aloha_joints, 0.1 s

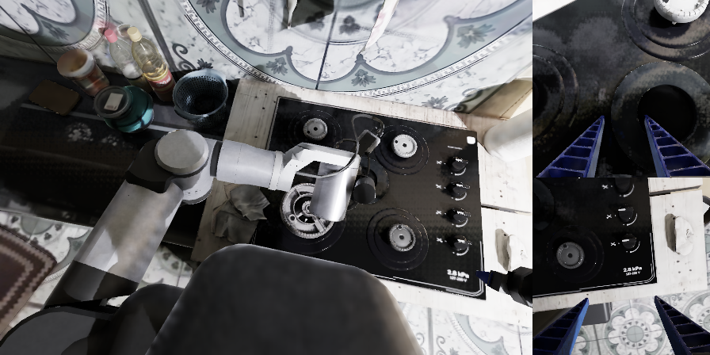R joints -81 -146 71 -131 -117 70 -76, 198 -438 276, 27 -3 -96, -10 -100 0, 86. L joints -91 15 -75 -82 49 69 25, 431 -172 115, 50 -31 -81, -52 -86 1, 51. Camera 139 -1 800, 31 6 -95, 19 -98 0
[-1.590, 0.254, -1.308, -1.429, 0.863, 1.197, 0.429, 0.49, -1.415, -2.550, 1.237, -2.288, -2.047, 1.230, -1.330, 0.83]

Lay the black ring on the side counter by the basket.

[-1.591, 0.251, -1.314, -1.422, 0.863, 1.191, 0.427, 0.48, -1.415, -2.550, 1.237, -2.288, -2.047, 1.230, -1.330, 0.83]
